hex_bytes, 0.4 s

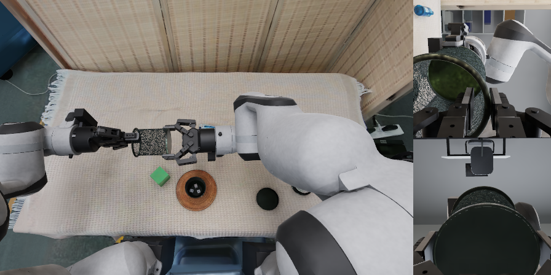R -135 637 242, -100 0 -4, 4 0 -100, 82. L -219 593 239, 100 3 5, 3 -100 0, 16. Camera 876, -1 93 37, 100 1 0

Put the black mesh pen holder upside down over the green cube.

8007FC7F98008008007F58027F58027EC8167DFB09
